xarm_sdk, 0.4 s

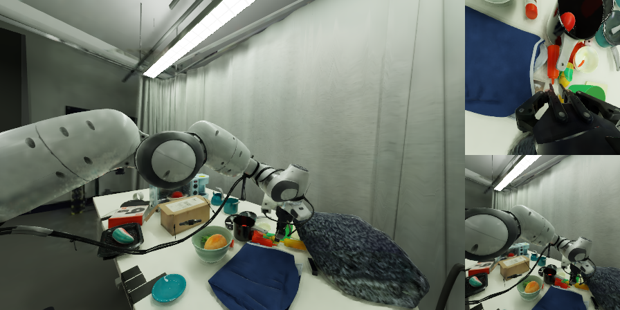R 786 -116 63, 11 27 -96, 89 40 21, 21. Camera 178 -393 449, 73 68 -4, 69 -73 3
arm.set_servo_cartesian([786.0, -115.5, 63.3, 167.4, -11.5, 116.5])
arm.set_gripper_position(198)

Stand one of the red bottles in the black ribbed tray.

arm.set_servo_cartesian([789.2, -118.0, 57.1, 166.9, -11.8, 116.7])
arm.set_gripper_position(195)
